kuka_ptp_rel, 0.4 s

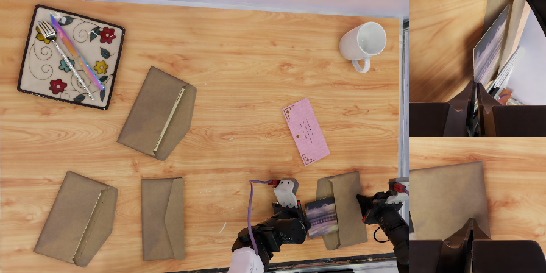R joints -31 76 31 -13 -20 -28, 257 -410 28, 61 3 -79, 5 -100 0, 0. L joints -64 131 77 22 14 -81, 187 -244 22, 15 -83 -53, 10 -52 85, 4. Camera 448 204 857, -2 -18 -98, 1 -98 18

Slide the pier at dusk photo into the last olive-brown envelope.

L: PTP_REL {A1 -1.13, A2 6.92, A3 14.01, A4 -7.89, A5 -1.65, A6 -0.84}
L: GRIP(0.0)
